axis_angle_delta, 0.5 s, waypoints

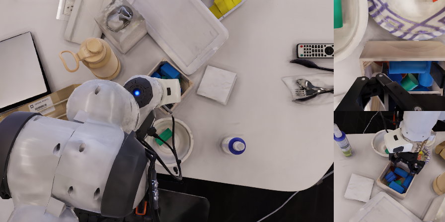R 475 -96 50, 13 -8 -99, 52 85 0, 68. Camera 338 -153 1177, 8 1 -100, 17 -98 0

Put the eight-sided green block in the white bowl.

position: -0.4 0.0 0.2; rotation: 0.04 0.93 -0.36 0.2; gripper: 6.8
